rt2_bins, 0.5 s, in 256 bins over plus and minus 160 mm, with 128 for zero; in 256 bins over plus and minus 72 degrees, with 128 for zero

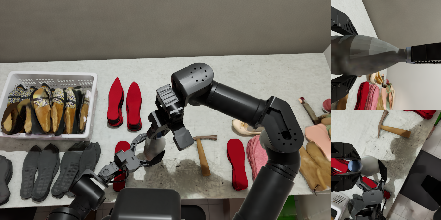R 355 -12 316, -1 13 -99, -49 86 12, 30. L 366 -10 172, 63 -75 -18, -77 -63 -6, 86. Camera 67 -48 1188, 41 1 -91, 3 -100 0

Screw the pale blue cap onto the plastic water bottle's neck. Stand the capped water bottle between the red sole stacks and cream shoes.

0 128 128 127 125 135 75 255 128 128 128 128 128 128 151
